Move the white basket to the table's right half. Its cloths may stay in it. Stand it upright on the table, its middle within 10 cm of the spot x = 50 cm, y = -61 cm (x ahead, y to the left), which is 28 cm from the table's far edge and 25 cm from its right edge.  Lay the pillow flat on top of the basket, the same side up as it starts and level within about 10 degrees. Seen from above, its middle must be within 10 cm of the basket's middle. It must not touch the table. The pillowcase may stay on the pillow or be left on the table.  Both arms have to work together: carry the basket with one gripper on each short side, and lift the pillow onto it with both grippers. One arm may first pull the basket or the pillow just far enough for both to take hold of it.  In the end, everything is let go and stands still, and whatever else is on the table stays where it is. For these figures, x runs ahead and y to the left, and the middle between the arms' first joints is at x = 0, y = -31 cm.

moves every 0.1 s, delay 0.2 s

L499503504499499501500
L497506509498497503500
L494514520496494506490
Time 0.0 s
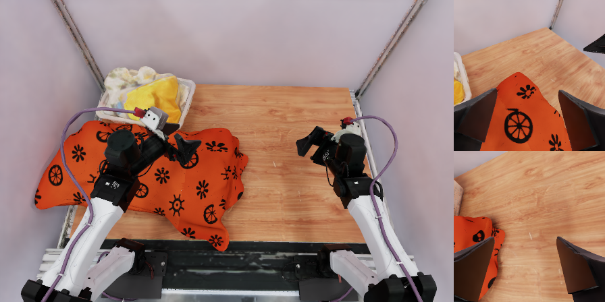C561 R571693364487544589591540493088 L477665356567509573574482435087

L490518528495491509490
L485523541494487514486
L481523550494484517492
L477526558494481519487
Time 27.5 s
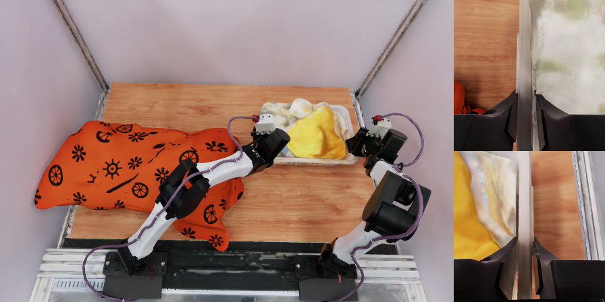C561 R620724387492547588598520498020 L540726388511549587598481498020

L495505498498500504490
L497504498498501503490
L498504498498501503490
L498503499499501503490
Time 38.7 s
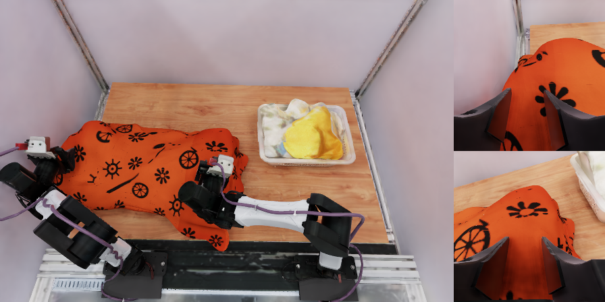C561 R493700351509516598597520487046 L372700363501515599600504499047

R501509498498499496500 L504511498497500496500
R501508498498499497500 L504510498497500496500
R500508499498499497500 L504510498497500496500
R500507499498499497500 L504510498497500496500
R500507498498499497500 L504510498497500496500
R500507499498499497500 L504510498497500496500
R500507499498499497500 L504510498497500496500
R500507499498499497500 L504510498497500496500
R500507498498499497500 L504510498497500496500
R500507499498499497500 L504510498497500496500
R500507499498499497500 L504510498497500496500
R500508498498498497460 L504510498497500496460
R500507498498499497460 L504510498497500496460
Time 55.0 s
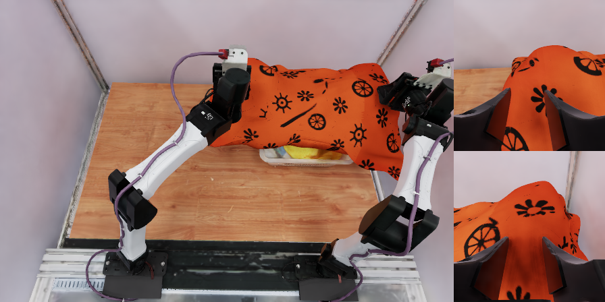C561 R624658394496524597597523498056 L508653395506520598600501494056

R512456446507505493515 L485469444503496498514
R509468458506504494510 L480471455503494497510
R509482470503503496500 L479479467503494498500
R511491485502503497500 L483488483502494499500
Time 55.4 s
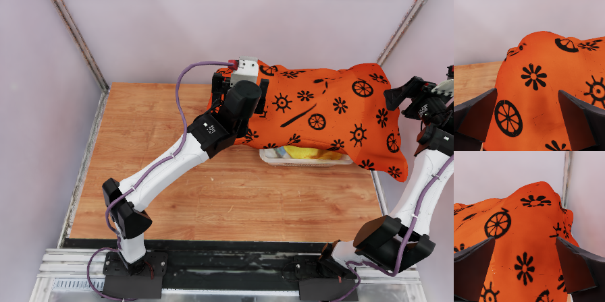C561 R624646377498520598598521498087 L510647379509520598600502491087

R513494493502504497500 L486496491501494500500
R513492496502504496500 L488497494501495500500
R514488497503505495500 L489496495501496500500
R515486497504505495500 L490495495501496499500
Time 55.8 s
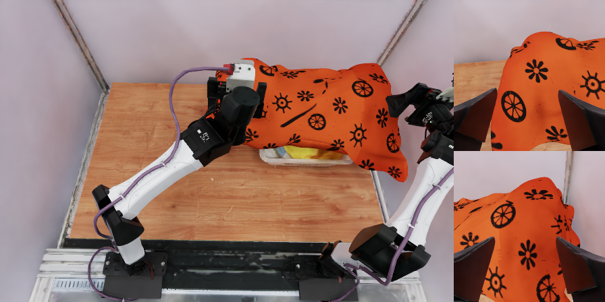C561 R624648375496522598597523499087 L509646377507520598600503493087

R515485498505506494500 L490495495501496499500
R514485498505505494500 L491495495502497499500
R511485500505504495500 L493494496
R507486500504503495500 L495493497
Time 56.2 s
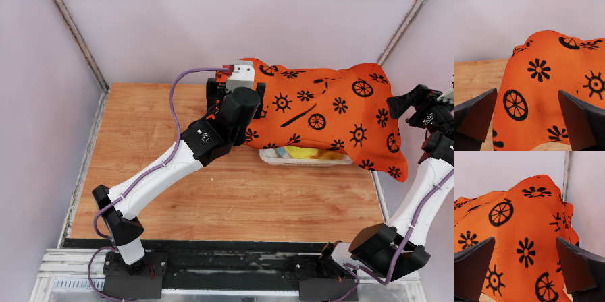C561 R625648374497522598597523498087 L507646376504520598600503495087

R505488500503502496500 L499491500
R502490500502502497500 L501494501
R501492500 L503497502
R500496500 L503498501
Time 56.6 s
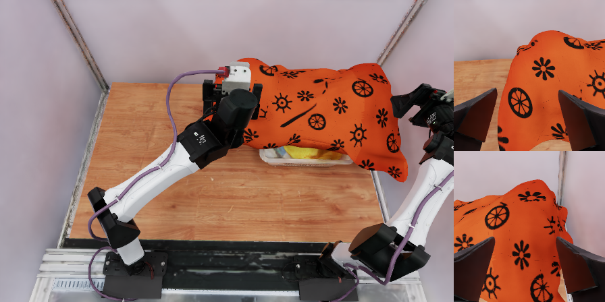C561 R627646374500519598598519496087 L505645375503519598600503496087

L502499501
hold
R498501500
R498501500
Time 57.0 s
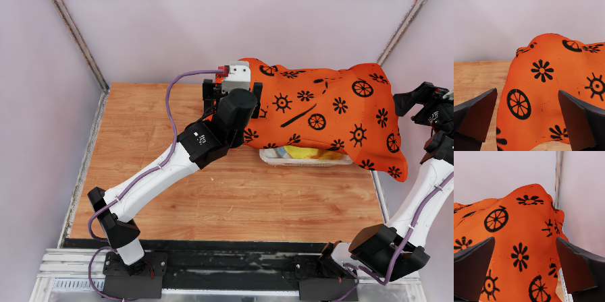C561 R628645374501518598598518495087 L506644375503518598600501496087

R498501500
hold
hold
hold
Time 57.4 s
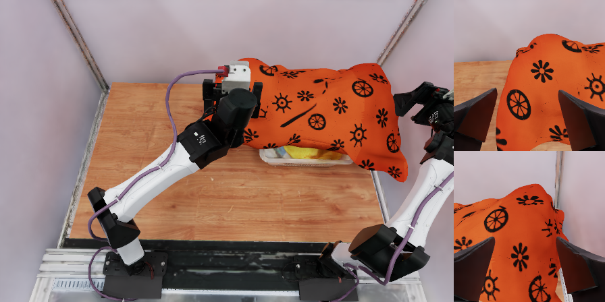C561 R628644374501518598598518495087 L506644375503518598600501496087

hold
hold
hold
hold
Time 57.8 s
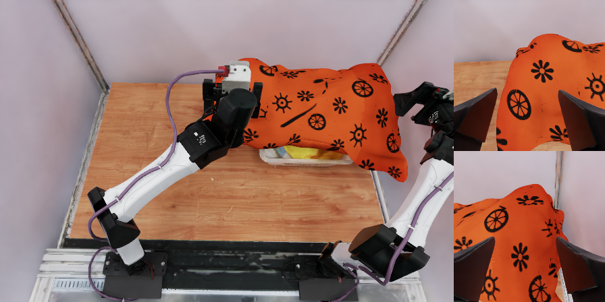C561 R628644374501518598598518495087 L506644375503518598600502496087

hold
hold
hold
hold
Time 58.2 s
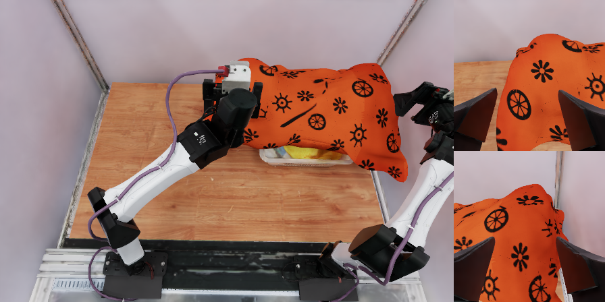C561 R628644374501518598598518495087 L506644375503518598600502496087

done
